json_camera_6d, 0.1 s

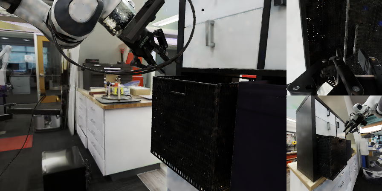R 63 -92 593, 68 58 46, -57 80 -17, 34. Camera 395, 3 -99 -15
{"arm": {"position": [0.063, -0.092, 0.593], "rotation": [0.465, 0.143, -0.873, -0.571, 0.803, -0.173], "gripper": 0.034}}

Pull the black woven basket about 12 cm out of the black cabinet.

{"arm": {"position": [0.063, -0.092, 0.593], "rotation": [0.465, 0.143, -0.873, -0.571, 0.803, -0.173], "gripper": 0.034}}
